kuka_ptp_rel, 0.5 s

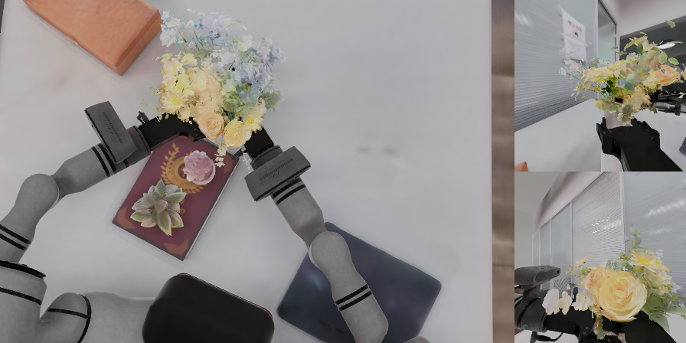R joints 29 116 -126 -85 -62 -4 91, 421 136 255, 57 82 -1, 82 -57 0, 64. L joints 15 -105 100 104 77 30 -102, 402 149 198, 81 -57 -18, -58 -82 0, 64. Camera 133 -51 1344, 16 7 -98, 39 -92 0

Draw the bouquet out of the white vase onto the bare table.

R: PTP_REL {A1 0.10, A2 -0.01, A3 -0.62, A4 -0.28, A5 0.06, A6 1.18, A7 0.24}
R: GRIP(23.6)
L: PTP_REL {A1 -0.04, A2 -0.15, A3 -0.04, A4 -0.20, A5 -0.30, A6 0.06, A7 0.34}
L: GRIP(54.8)
